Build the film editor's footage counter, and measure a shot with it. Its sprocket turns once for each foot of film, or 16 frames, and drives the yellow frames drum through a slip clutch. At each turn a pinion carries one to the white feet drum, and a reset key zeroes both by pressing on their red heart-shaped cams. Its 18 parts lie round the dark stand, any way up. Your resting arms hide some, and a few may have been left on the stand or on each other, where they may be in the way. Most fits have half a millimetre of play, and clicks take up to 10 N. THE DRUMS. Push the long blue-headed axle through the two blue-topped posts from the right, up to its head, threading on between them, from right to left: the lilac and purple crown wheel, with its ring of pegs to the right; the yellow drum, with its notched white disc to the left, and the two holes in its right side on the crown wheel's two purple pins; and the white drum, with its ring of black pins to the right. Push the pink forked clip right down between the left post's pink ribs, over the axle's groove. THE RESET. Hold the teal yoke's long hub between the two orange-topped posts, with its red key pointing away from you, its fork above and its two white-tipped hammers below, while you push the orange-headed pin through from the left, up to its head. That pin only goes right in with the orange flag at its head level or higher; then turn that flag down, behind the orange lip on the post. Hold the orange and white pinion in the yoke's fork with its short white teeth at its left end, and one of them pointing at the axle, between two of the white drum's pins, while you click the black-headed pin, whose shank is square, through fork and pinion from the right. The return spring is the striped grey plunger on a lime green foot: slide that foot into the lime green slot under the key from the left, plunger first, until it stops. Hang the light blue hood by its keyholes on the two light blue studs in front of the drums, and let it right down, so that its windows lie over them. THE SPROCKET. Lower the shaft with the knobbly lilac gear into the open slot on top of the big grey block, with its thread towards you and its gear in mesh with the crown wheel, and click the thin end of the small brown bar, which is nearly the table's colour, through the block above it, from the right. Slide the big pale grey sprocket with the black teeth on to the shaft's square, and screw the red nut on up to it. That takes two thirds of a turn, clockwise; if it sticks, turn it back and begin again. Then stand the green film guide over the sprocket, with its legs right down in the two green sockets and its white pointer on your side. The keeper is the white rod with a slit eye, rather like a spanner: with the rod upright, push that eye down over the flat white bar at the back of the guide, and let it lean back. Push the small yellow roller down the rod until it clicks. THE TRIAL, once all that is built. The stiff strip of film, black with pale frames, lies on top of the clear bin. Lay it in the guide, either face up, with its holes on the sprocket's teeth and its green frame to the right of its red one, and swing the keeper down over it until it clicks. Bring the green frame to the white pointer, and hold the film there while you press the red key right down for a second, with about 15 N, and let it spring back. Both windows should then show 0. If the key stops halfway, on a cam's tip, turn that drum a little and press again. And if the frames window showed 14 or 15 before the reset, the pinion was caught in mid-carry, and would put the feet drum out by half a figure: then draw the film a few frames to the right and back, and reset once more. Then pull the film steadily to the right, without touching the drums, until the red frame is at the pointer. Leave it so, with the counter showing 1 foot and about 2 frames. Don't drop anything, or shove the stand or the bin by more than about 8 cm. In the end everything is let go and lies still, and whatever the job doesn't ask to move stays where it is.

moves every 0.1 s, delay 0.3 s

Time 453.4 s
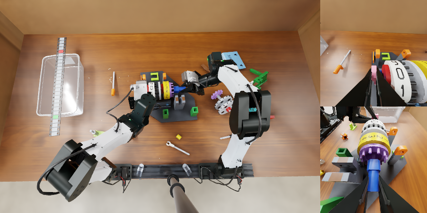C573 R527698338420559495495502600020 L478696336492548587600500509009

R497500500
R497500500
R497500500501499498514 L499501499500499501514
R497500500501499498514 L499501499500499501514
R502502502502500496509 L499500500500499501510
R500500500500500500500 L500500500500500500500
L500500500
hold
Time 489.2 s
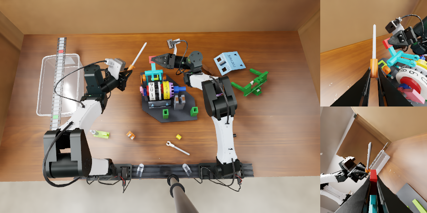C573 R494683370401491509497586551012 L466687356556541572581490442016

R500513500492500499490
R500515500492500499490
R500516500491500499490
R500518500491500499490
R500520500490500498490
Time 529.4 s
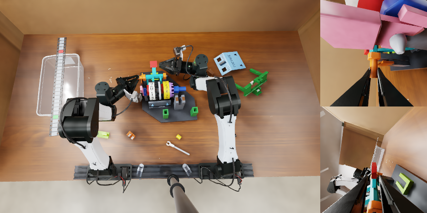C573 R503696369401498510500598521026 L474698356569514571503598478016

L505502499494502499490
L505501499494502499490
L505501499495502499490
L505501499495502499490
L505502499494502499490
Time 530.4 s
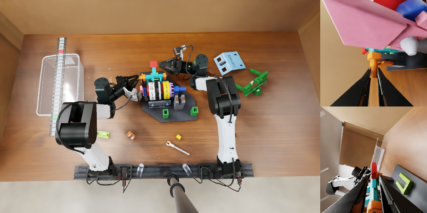C573 R503696369401498510500598521026 L474699356569522569504594466016

L505501499494501499490
L505501499494501499490
L505501499494501499490
L505501499494502499490
L505501499494502499490
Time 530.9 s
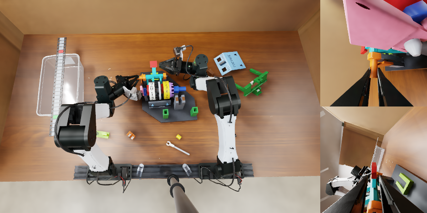C573 R503696369401498510500598521026 L474699356569526567504592461016

L505501499494501499490
L505501499495501499490
L505501499494501500490
L505501499494501499490
L505501499494501499490
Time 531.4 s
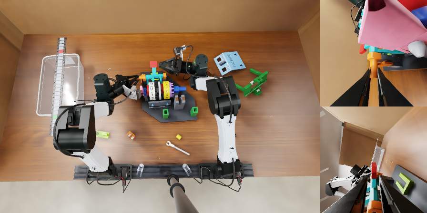C573 R503696369401498510500598521026 L474699356570530565505589455016

L505501499494501499490
L505501499494501499490
L505501499494501500490
L505501499494501500490
L505501499494501500490
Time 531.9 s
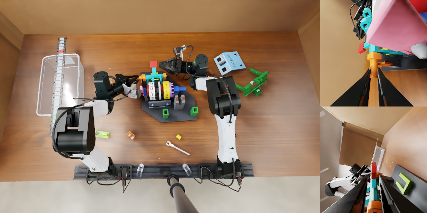C573 R503696369401498510500598521026 L474700356570534563505586449016

L505501499495501499490
L505501499495501499490
L505501499494501499490
L505501499493501500490
L505501499493501500490
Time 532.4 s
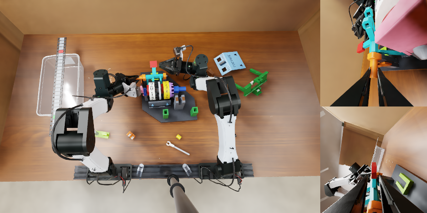C573 R503696369401498510500598521026 L474700356570538561506582443016

L505501499494501500490
L505501499495501500490
L505501499494501499490
L505501499494501499490
L505501499494501499490
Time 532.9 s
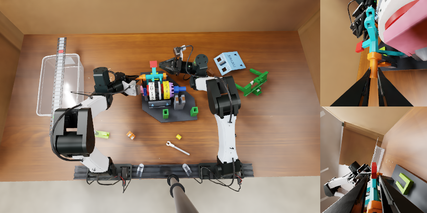C573 R503696369401498510500598521026 L474700356570542558506577437016

L505501499494501500490
L505501499493501500490
L505500499494501500490
L505499500496501500490
L505499501497501500490
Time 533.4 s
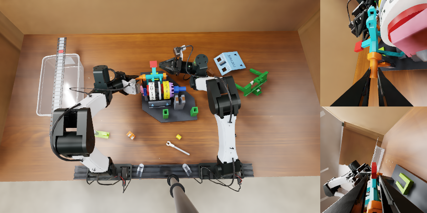C573 R503696369401498510500598521026 L474701356570545555507572431016

L505499501
L505499501
L505499501
L505499501
L505499501
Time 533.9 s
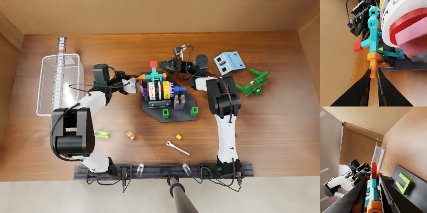C573 R503696369401498510500598521026 L474701356570547553507570429016

L505499501
L505499501
L505499501
L505499501
L505499501
L505499501
L505499501
L504500499495501499490
L504502498491501499490
L503502498490500499490
L502501498490500499490
L501501498490500499490
L501501498490500498490
L500501498490500498490
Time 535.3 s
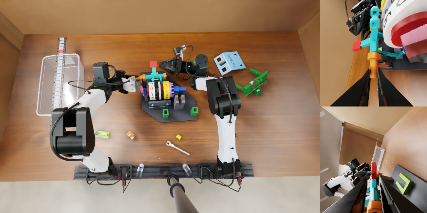C573 R503696369401498510500598521026 L474701356570550550507565424016

L500501498490500498490
L500501498489500498490
L500501498489500498490
L500501498489500498490
L500501498490499499490
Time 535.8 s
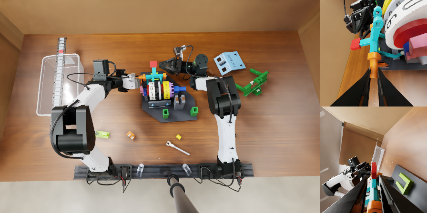C573 R503696369401498510500598521026 L474701356571556543508555417016

L499501498490499498490
L499501498489499498490
L499501498488499498490
L499501498488499498490
L499501498488499498490
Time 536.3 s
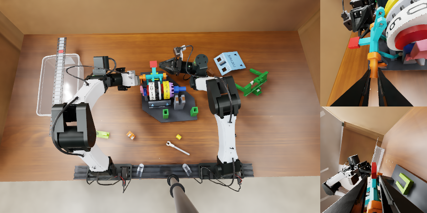C573 R503696369401498510500598521026 L474702355571560537508545411016

L499501498488499498490
L499501498488499498490
L499501498488499499490
L499501498488499499490
L499501498489499499490
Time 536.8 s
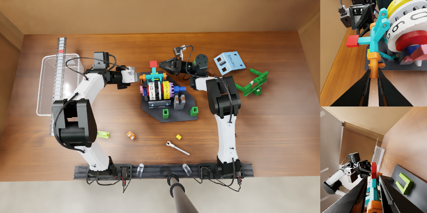C573 R503696369401498510500598521027 L474702355572563529509533406016

L498501498489499499490
L498501498488499499490
L498501498488499499490
L498501498488499499490
L498501498488499499490
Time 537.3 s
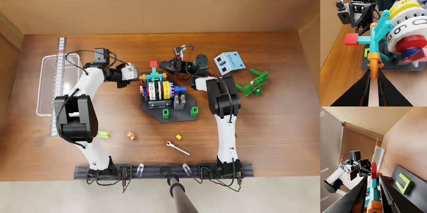C573 R503696369401498510500598521027 L474703355572566522509523403016

L498501498489499499490
L498501500490499499490
L497501502491499499490
L497500502493499500490
L497500502496499500490
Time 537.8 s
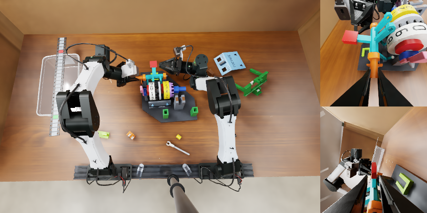C573 R503696369401498510500598521027 L475703354573567514510510401016

L497500501
L497500501
L497500501
L497500501
L497501502
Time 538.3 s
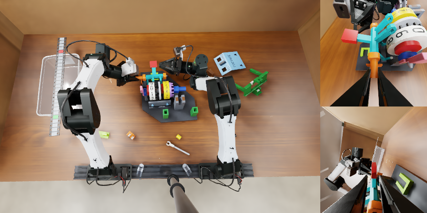C573 R503696369401498510500598521027 L475703354574567510510505401016

L498500501
L498501501
L498501501
L498501501
L498500501
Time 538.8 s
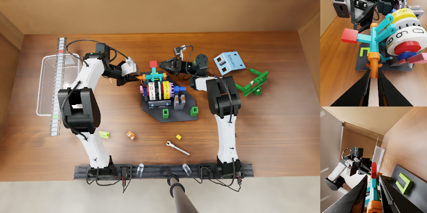C573 R503696369401498510500598521027 L475703354574567509510503401016

L498500501
R507501506494502500506 L498500501500500501537
R514502512489505500506 L498501501500500501537
R526501519484508500500 L497502504501500502524
R536498527482512500500 L493506506503500505500
R531494523487511501500 L493507505503500506500
R531486522490511501500 L487503502501500506500
R532482521489511501500 L482497499501500505500
R531479519491510501500 L482494499501501504500
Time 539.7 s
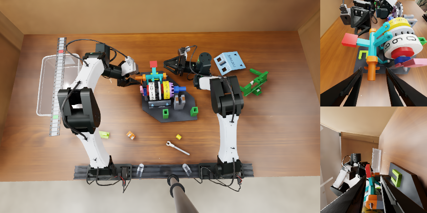C573 R510700373401502517502600501032 L476701353577563508510500401051

R537474519494512501500 L481494497502499503500
R540473517493512500500 L481495496503497503500
R540474515492512500500 L482495492502496503500
R543472512495513500500 L485497481499495503500
R544472509495513499500 L488496476499493504500
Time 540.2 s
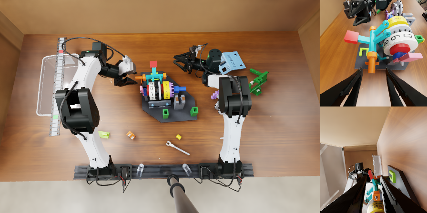C573 R524700380405507529501598480032 L472700353575565508511499401051

R545473507494513499500 L490497472498491504500
R531476506499509499500 L492497479498492503500
R531476503501509498500 L491500475496491503500
R533478499498510497500 L491503470495490503500
R541475497498512497500 L490505463493488503500
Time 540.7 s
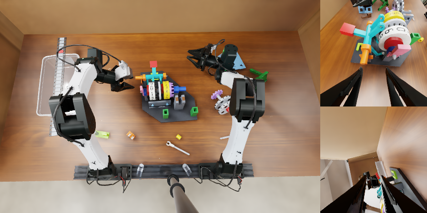C573 R540694383410512542497594467032 L468701346574567511518497402051

R533474500503510496500 L492501473495491502500
R533476497503509495500 L491503471494490502500
R534481492500510495500 L491506465494489503500
R541481489500511494500 L490508457492487503500
R533480494503509495500 L492504470495490503500
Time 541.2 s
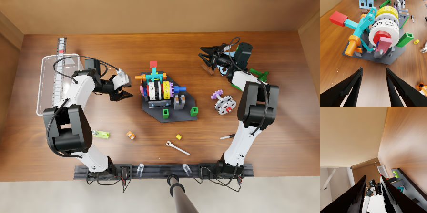C573 R553689382416517551494591460032 L467703336572568515528491404051

R532482491503509493500 L492506469494489503500
R532487485499509493500 L492509463493488503500
R539488481498511492500 L491511454491486503500
R532485488503509492500 L492507468494489503500
R530488486502508491500 L492509468493489503500
